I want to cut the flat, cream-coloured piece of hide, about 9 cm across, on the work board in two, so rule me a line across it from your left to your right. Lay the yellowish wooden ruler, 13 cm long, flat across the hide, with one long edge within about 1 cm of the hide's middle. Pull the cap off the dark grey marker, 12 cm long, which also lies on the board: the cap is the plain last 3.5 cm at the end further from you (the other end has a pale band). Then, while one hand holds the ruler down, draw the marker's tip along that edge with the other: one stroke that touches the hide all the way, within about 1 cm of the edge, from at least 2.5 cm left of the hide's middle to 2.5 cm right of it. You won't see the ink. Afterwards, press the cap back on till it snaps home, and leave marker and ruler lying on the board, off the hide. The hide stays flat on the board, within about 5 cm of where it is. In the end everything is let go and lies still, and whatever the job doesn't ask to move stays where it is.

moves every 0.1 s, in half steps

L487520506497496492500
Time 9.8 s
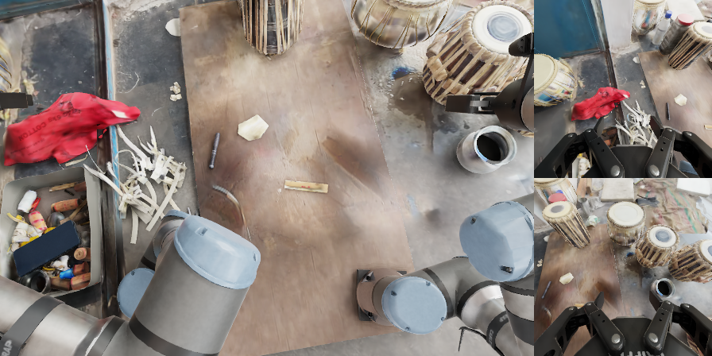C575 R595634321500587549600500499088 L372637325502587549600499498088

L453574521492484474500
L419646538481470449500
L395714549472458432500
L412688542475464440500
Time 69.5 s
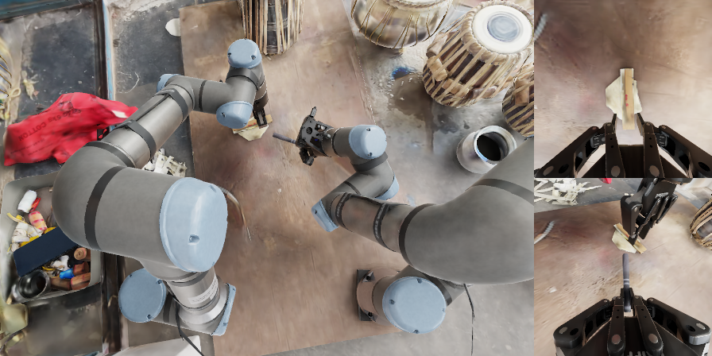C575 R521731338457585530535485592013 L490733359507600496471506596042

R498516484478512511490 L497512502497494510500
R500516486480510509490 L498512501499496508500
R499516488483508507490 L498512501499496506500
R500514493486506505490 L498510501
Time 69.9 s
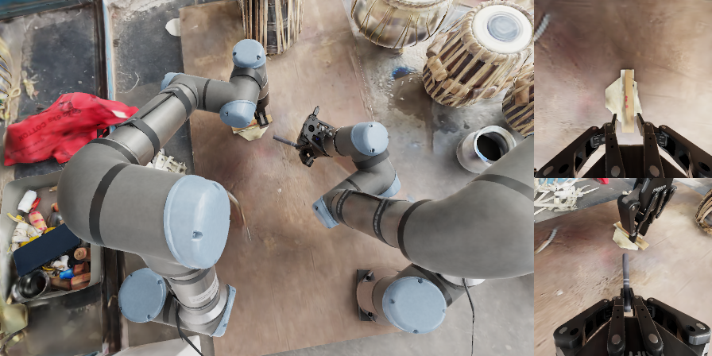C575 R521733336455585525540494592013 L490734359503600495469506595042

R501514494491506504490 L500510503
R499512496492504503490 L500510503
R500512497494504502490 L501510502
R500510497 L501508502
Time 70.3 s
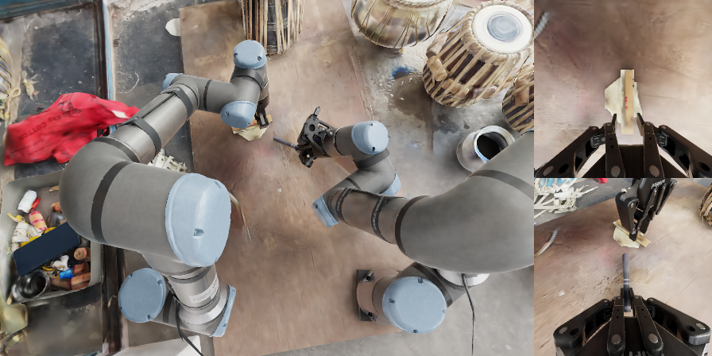C575 R521735335454586523542498591013 L489735359503600495468506595042

R500508497 L500508500500500503500
R500508500 L500508500
R500508500 L500508500
R500510500 L500506500
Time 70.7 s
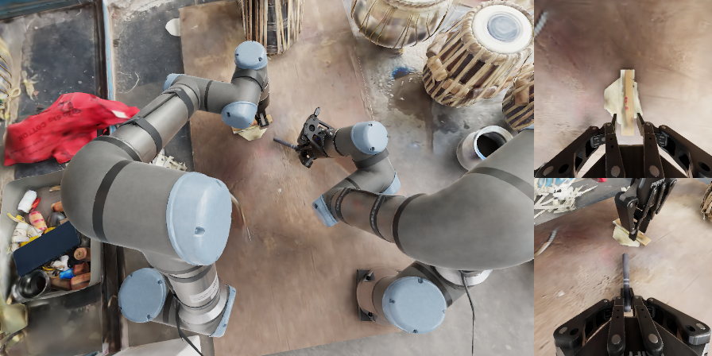C575 R521735335454586522542499591013 L489736359502600495468505595042

R500510500 L501506502
R500510500 L501506502
R502510499 L501506502
R502508499498500501490 L501506502
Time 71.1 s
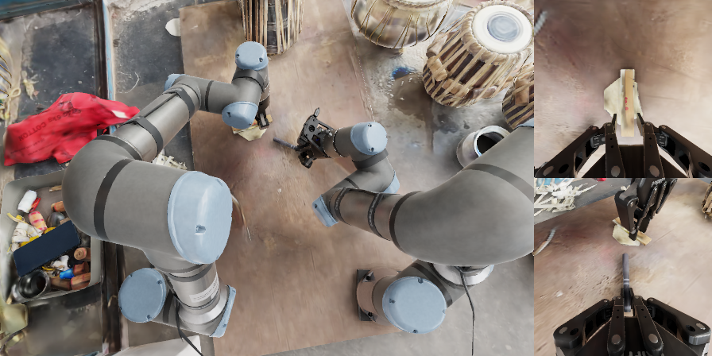C575 R521736335454586522542499591013 L489736359502600495468506595042

R502508499 L501506502
R502508499 L500506500
R502508499 L500506500
R500506500 L500504500
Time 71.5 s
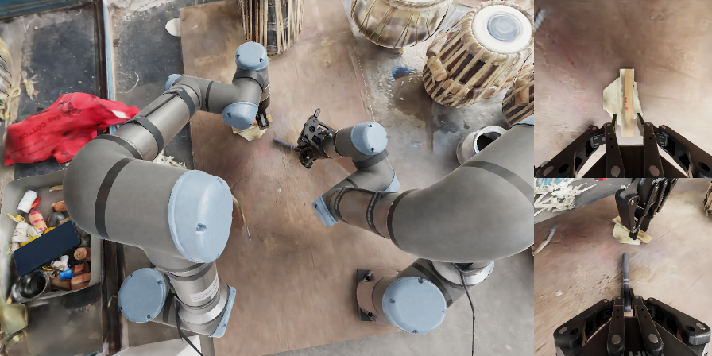C575 R521737335453586522542500591013 L490737359502600495468505595042

R500504500 L500504500
hold
hold
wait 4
R500500500500502500523 L499500498500500500460
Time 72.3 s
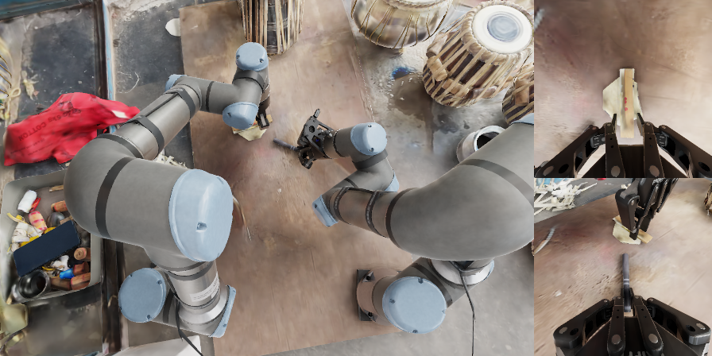C575 R521738335453586522542500591013 L490737359502600495468505595042

R500500500500502500523 L499500498500500500460
R501500502500502500523 L499500498500500500460
R500500500500500500523
R500492500500500500522 L500498500500500500466
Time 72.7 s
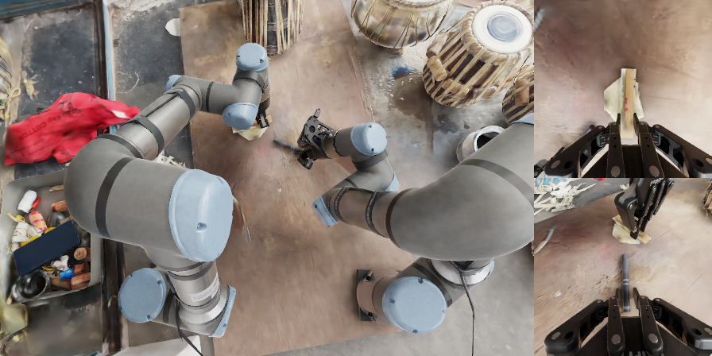C575 R521738335453586522543500590033 L490737359502600495468506595027

R500486500500500500506 L500496500500500500473
R502476499 L500496500500500500473
R502466499 L500496500500500500473
R503464498500500500540 L497488507
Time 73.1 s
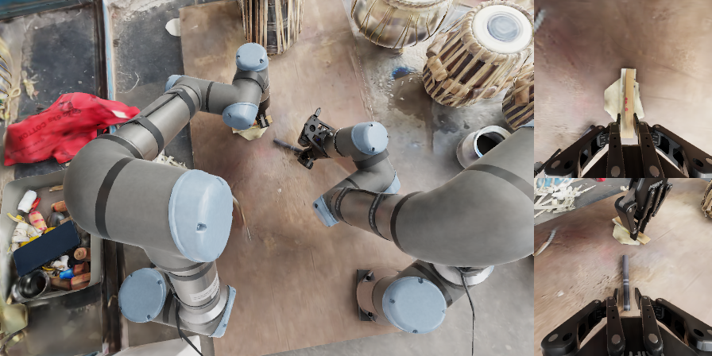C575 R521736335454586522543500590036 L489737359502600494468506595027

R506462498500500500540 L496478515
R508464497500500500540 L493470522503500500490
R510466498500500500540 L490474531
R510470498501498502540 L488482538506500501490
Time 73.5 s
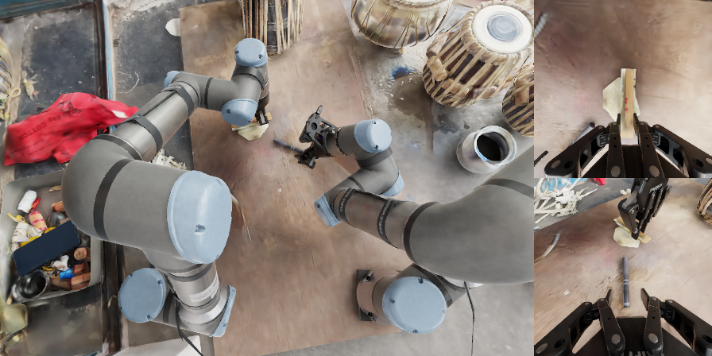C575 R522732334454586522543500590067 L489734361501600495468505595026

R509474496501498502529 L487492544
R509476496501498502513 L485498545
R509480496500500500511 L485504545504500502490
R509482496500500500508 L486504542
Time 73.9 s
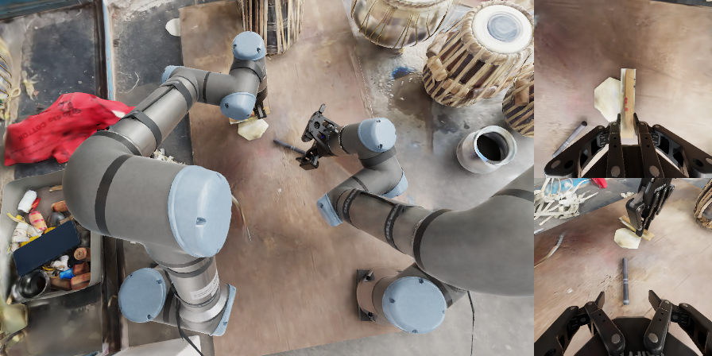C575 R523729334453586522543500590087 L487733366501600497468503595026

R508486497 L489504532
R508486497 L490506531
R508486497 L491506529503500500490
R508484497 L491506529
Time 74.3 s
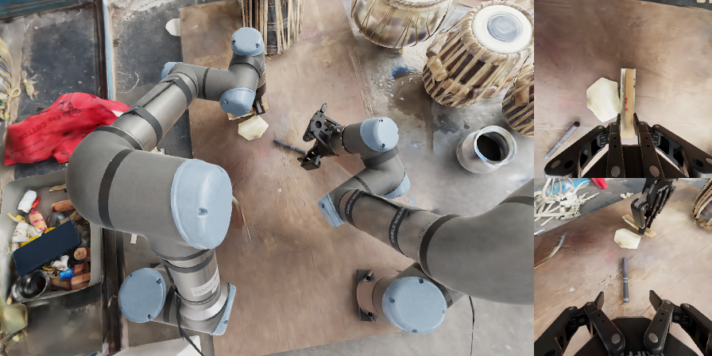C575 R524728333454586522543500590088 L486734370500600498468502595026

R508484497 L490506527
R508484497 L491506526
R508486497 L491506526
R507488495 L492506523503500500490
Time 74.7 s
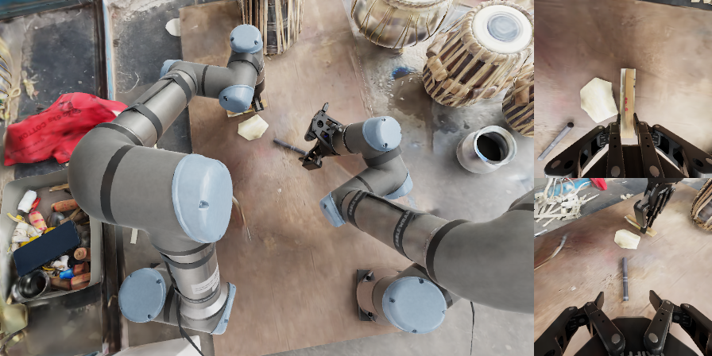C575 R525726333454586522543500590088 L485734372500600499468501595026

R505490497 L494504516
R505490497 L495506513
R506488498 L496508512
R506488498 L496510512
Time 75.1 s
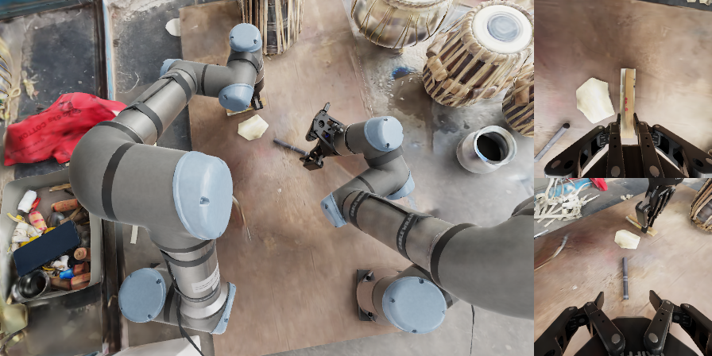C575 R526725333454586522543500590088 L485735374500600499468501595026

R506488498 L497512510
R506488498 L497512510
R505488497 L497512510
R505490497 L497510510
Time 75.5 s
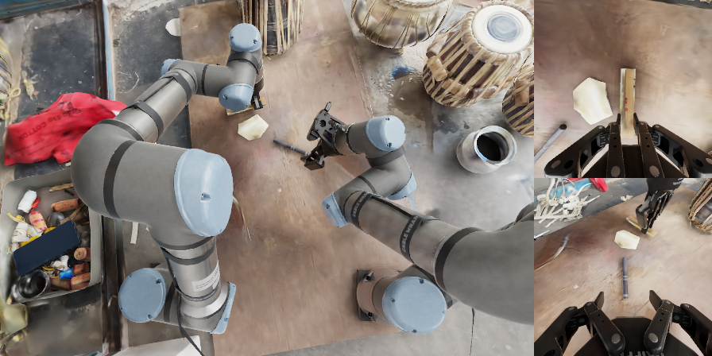C575 R526724332454586522543500590088 L484736375500600500468500595026

R503490498 L497510507
R503492498 L497510507
R504492499 L499510506
R504492499 L499510506
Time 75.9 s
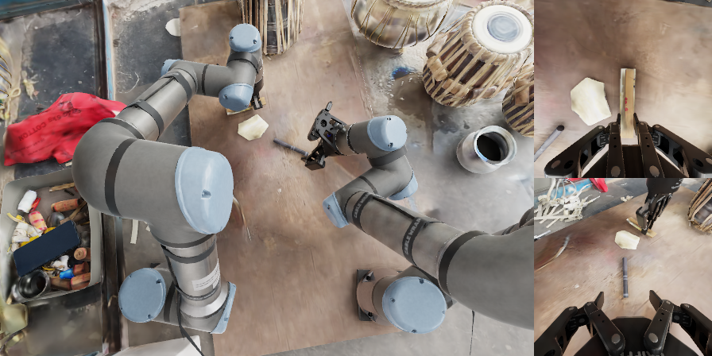C575 R527723332454586522543500590088 L484737375500600500468500595026

R504492499 L499510506
R503492498 L498510504
R503492498 L498510504
R503492498 L498512504
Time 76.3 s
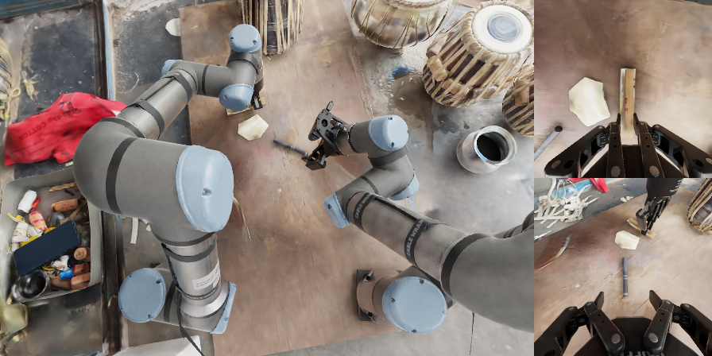C575 R527722332454586522543500590088 L484737376500600500468500595026

R503492498 L498512504
R502492499 L498510504
R502494499 L500508503
R502496499 L498506501
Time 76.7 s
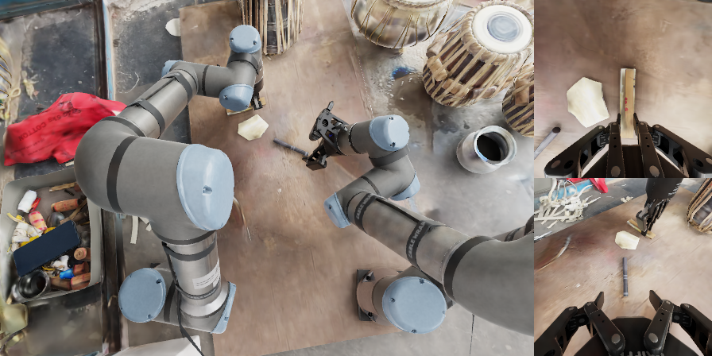C575 R527722332454586522543500590088 L484738376500600500468500595026

L498506501
L498504501
L498504501
hold
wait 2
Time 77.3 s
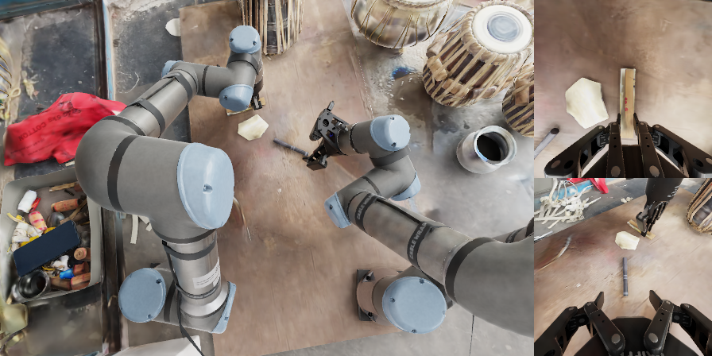C575 R527721332453586522543500590088 L484739376500600500468500595026

L500500500500500500516
L500498500500500500516
L500498500500500500516
L500498500500500500516
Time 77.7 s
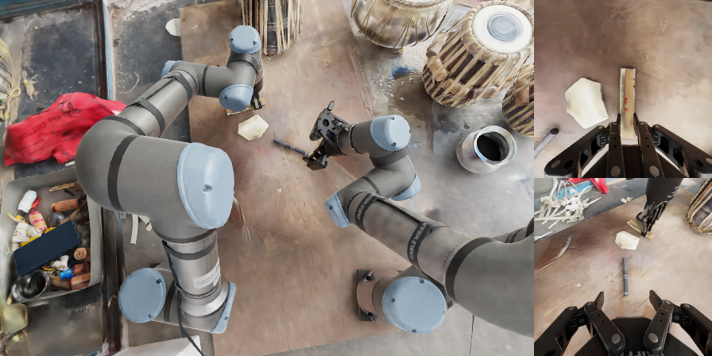C575 R527721332453586522543500590088 L484739376500600500468500595033

L500486500500500500540
L500474500500500500540
L500466500500500500540
L501456502502500499540
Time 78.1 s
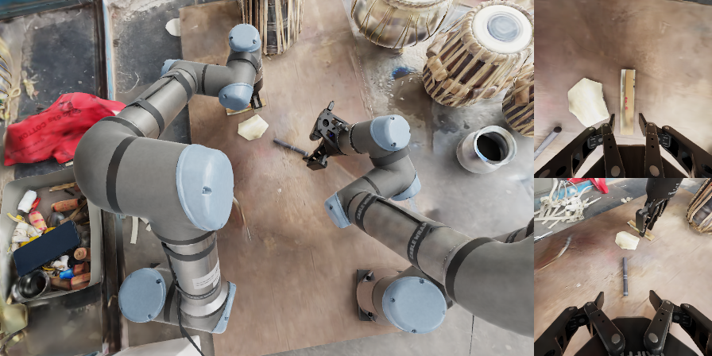C575 R527721332453586522543500590088 L484737376500600499468501595057

L501452502502500499538
L501450502502500499523
L501450502500500500508
L501450502500500500505
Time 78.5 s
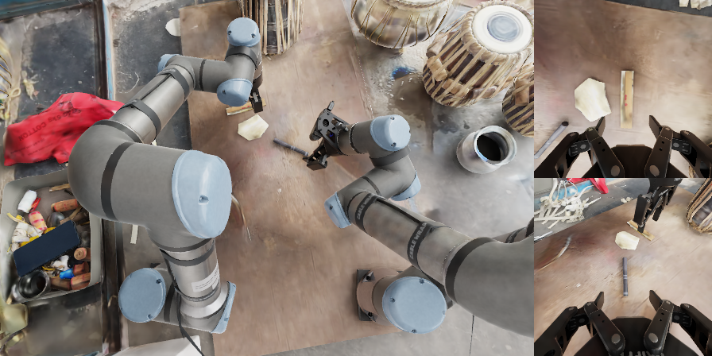C575 R527721332453586522543500590088 L484732376500600499468501595086

L501448502
L501452502
L501462502
L501474502
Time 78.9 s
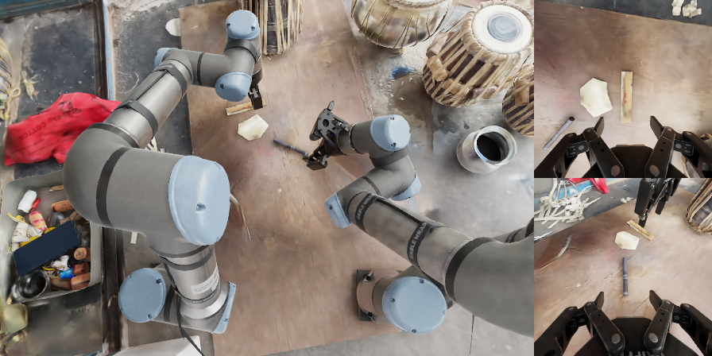C575 R527722332453586522543500590088 L484726376500600499468501595088

L501484502
L501490502
L501494502
L501496502
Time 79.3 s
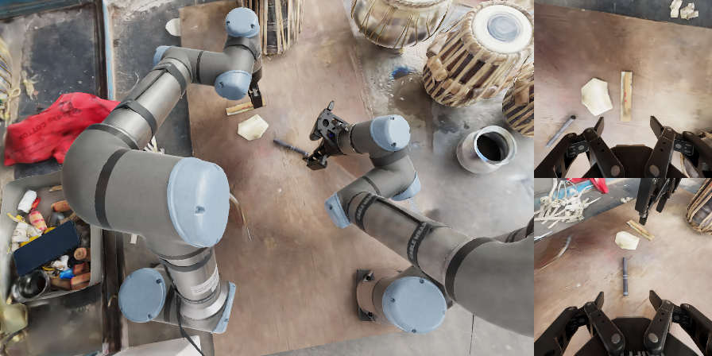C575 R527722332453586522543500590088 L484725376500600499468501595088

hold
hold
hold
hold
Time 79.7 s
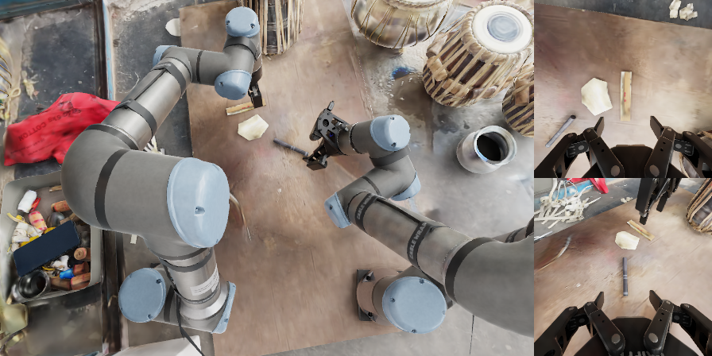C575 R527722332453586522543500590088 L484725376500600499468501595088

hold
hold
hold
hold
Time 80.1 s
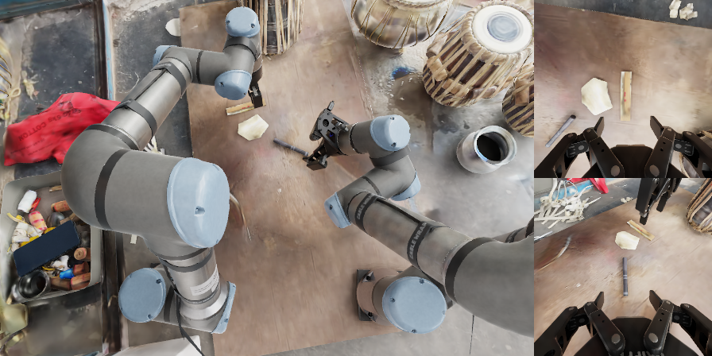C575 R527722332453586522543500590088 L484725376500600500468500595088

hold
hold
hold
hold
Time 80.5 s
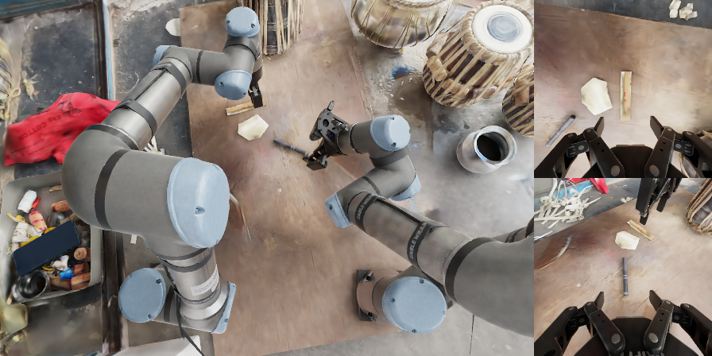C575 R527722332453586522543500590088 L484725376500600500468500595088

done
